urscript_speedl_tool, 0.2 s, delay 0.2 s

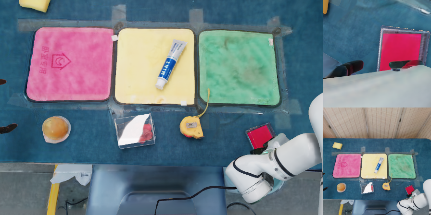R 317 832 99, -35 91 22, 87 23 43, 43, tips -11 90 131, -22 126 149, -26 80 94, -40 82 78, -56 83 70. L -372 646 183, 51 71 48, -8 -52 85, 101, tips 17 70 144, 29 160 145, 28 79 83, 42 83 73, 66 78 80. Camera 871, 1 96 27, 100 -1 0

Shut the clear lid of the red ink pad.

speedl(in_tool([-0.006, -0.002, 0.015, 0.00, 0.00, 0.00]), a=5) # right
rq_move(146) # right
set_thumb([0.000, 0.000, 0.000]) # right
set_index([0.000, 0.000, 0.000]) # right
set_middle([0.000, 0.000, 0.000]) # right
set_ring([0.000, 0.000, 0.000]) # right
set_little([0.000, 0.000, 0.000]) # right
speedl(in_tool([0.000, 0.000, 0.000, 0.00, 0.00, 0.00]), a=5) # left
rq_move(0) # left
set_thumb([0.000, 0.000, 0.000]) # left
set_index([0.000, 0.000, 0.000]) # left
set_middle([0.000, 0.000, 0.000]) # left
set_ring([0.000, 0.000, 0.000]) # left
set_little([0.000, 0.000, 0.000]) # left
